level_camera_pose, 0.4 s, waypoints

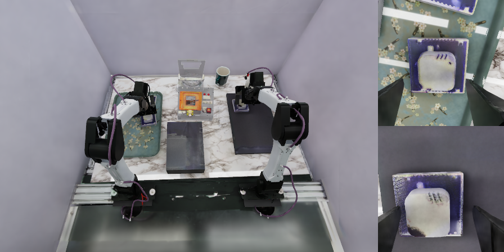R 330 789 613, -2 81 59, 100 0 3, 88. L -241 773 519, -14 84 52, 97 1 23, 76. Camera 851, 0 87 49, 100 0 0
R582697403498581559600500503088 L440693380486584552597501523076

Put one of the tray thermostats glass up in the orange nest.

R580697402496582557600502505088 L440698381488583554598500522076
